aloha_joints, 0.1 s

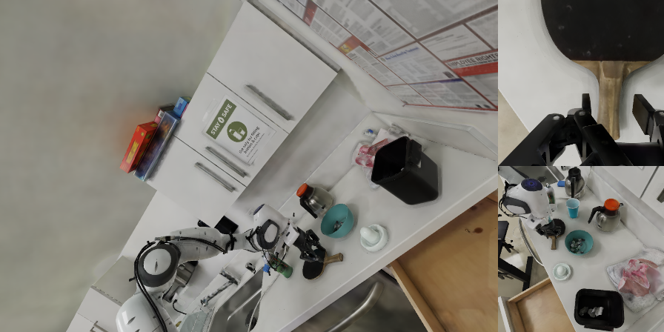R joints 31 25 -26 -122 19 143 81, 568 50 58, -1 1 -100, 100 0 -1, 46. Camera 108 -664 597, 66 75 -7, 40 -43 -81
[0.545, 0.443, -0.457, -2.136, 0.326, 2.501, 1.411, 0.53]

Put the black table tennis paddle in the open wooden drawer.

[0.529, 0.496, -0.441, -2.123, 0.346, 2.538, 1.402, 0.55]
